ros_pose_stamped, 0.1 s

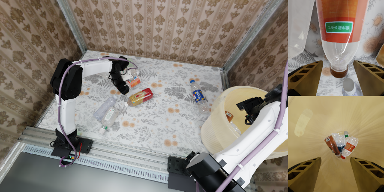R 178 -455 284, 29 -26 -92, -85 -50 -13, 69. L 388 144 30, 7 -7 -99, -64 -77 0, 72. Camera -92 -100 751, 53 10 -84, 19 -98 0
right_pose: {position: {x: 0.1782, y: -0.4547, z: 0.2844}, orientation: {x: 0.845, y: -0.497, z: 0.196, w: 0.037}}
right_gripper: {position: 0.0689}
left_pose: {position: {x: 0.3879, y: 0.1444, z: 0.0304}, orientation: {x: 0.939, y: -0.341, z: 0.047, w: 0.019}}
left_gripper: {position: 0.0718}

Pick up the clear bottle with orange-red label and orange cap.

right_pose: {position: {x: 0.1780, y: -0.4567, z: 0.2836}, orientation: {x: 0.843, y: -0.500, z: 0.194, w: 0.039}}
right_gripper: {position: 0.0697}
left_pose: {position: {x: 0.3892, y: 0.1437, z: 0.0248}, orientation: {x: 0.934, y: -0.353, z: 0.053, w: 0.019}}
left_gripper: {position: 0.0711}
